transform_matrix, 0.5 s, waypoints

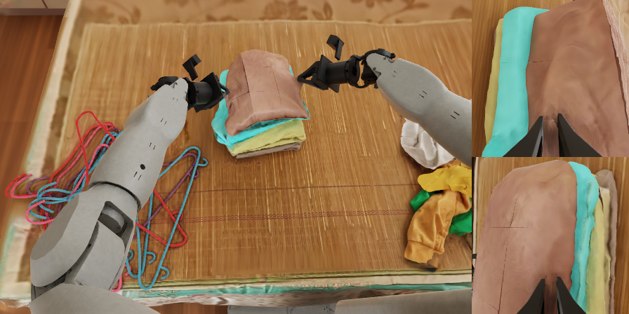R 718 3 150, 39 65 -65, 4 -72 -70, 10. L 702 226 122, 44 -62 -64, 5 -70 71, 13. Base. Head 0 65. Camera 136 257 914, 41 -6 -91, -7 -100 3
right matrix: 0.919 0.038 0.391 0.718 -0.248 -0.716 0.653 0.003 0.305 -0.697 -0.649 0.150; gripper: 0.010
left matrix: 0.896 0.046 0.441 0.702 0.343 -0.701 -0.625 0.226 0.280 0.711 -0.645 0.122; gripper: 0.013
base: 0.000 0.000 0.000
head: 0.000 1.138

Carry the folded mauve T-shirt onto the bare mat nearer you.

right matrix: 0.910 0.049 0.411 0.692 -0.256 -0.714 0.652 -0.010 0.326 -0.699 -0.637 0.223; gripper: 0.000
left matrix: 0.889 0.040 0.455 0.674 0.353 -0.694 -0.628 0.215 0.291 0.719 -0.631 0.193; gripper: 0.000
